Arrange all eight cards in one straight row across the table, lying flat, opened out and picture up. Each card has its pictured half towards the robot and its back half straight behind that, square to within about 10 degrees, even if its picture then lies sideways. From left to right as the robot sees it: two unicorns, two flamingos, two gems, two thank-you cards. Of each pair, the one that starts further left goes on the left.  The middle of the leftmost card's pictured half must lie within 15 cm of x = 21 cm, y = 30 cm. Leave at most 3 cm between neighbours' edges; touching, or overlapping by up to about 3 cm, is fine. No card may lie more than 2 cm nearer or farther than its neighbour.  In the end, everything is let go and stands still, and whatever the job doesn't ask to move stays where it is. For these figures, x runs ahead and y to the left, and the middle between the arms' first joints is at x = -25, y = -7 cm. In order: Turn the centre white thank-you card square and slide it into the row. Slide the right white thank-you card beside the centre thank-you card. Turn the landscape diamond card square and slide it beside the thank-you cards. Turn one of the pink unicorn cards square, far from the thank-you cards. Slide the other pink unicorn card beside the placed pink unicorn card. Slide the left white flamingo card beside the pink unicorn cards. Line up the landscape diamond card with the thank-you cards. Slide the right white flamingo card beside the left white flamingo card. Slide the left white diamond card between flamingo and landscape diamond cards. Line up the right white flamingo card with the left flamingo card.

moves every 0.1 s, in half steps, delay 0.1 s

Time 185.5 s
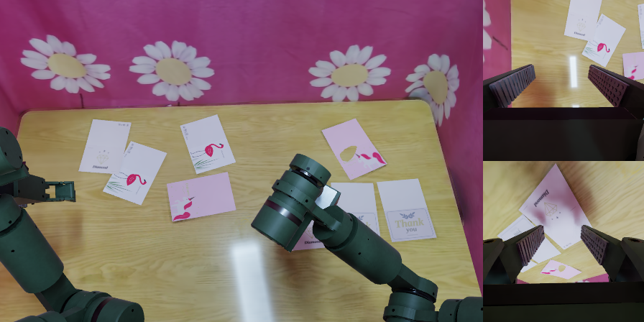C563 R538723334515597521416501554061e570686282 L411707336503595531600496501086e438683277

L616500591504602516500e485480529
L628508572503604514500e485478529
L634518551501604510500e483478529
L632526528499598506500e483478529
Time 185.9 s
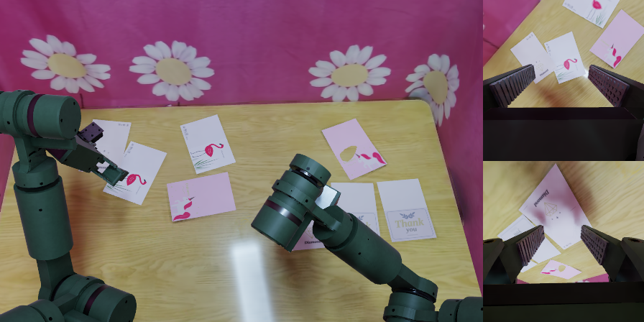C563 R538723334515597521416501554061e570686282 L438708355517595526569508428086e434679283

L626534506496592504500e485476527
L614538489494586499500e485476527
L599538475494578495500e486478523
L582538464493568493500e488480519
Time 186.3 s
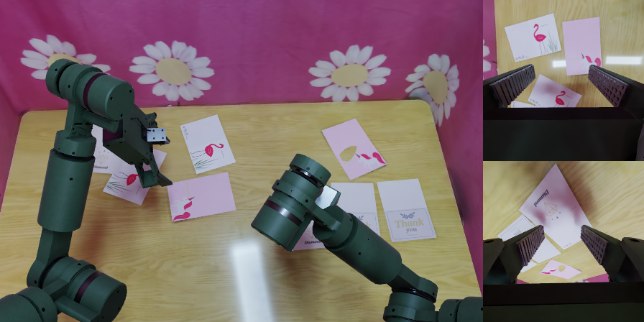C563 R538723334515597521416501554061e570686282 L466716355529596507504506400086e431674289

L566534460491556491500e490480519
L550528462491544491500e491482515
L535522469493534491500e493486513
L524516476495524493500e493490509
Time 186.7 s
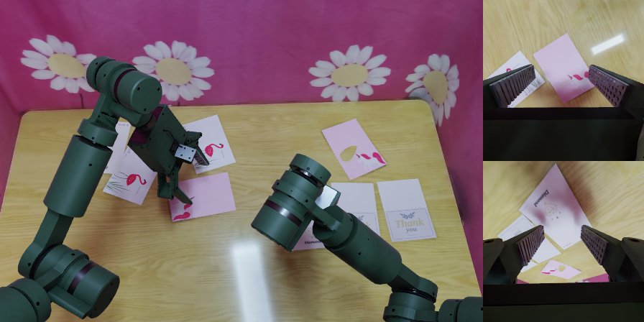C563 R538723334515597521416501554061e570686282 L479723348534594489467501406086e429671292

L513508487496512498500e497494506
L502502496e500498502
hold
hold
